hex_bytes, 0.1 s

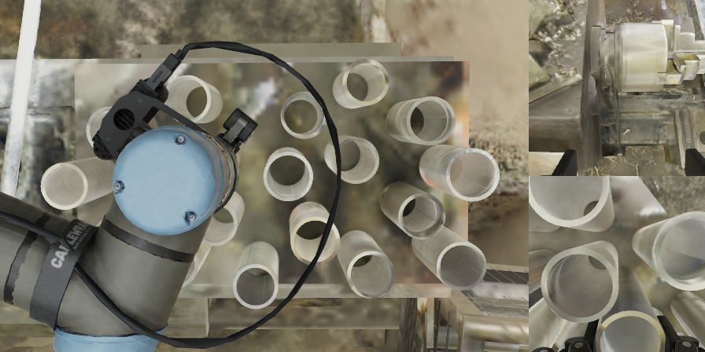R -77 858 -46, 1 100 0, 63 0 77, 50. L -1132 567 -336, 0 88 48, 100 0 0, 88. Camera 1008, -2 100 -7, 100 2 0

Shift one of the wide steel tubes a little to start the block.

8068077D37FC80A800420800800800800800800000
